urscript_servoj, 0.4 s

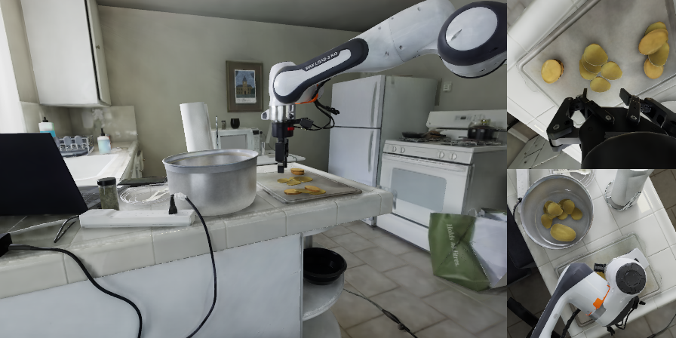R joints -7 43 9 -67 -7 109 -28, 754 -21 50, 0 0 -100, -48 88 0, 77. Camera 219 692 243, 67 -71 -21, -73 -68 -3
servoj([-0.1230, 0.7433, 0.1494, -1.1617, -0.1171, 1.9085, -0.4873])
rq_move(30)

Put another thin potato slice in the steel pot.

servoj([-0.1219, 0.7477, 0.1484, -1.1624, -0.1181, 1.9108, -0.4866])
rq_move(31)
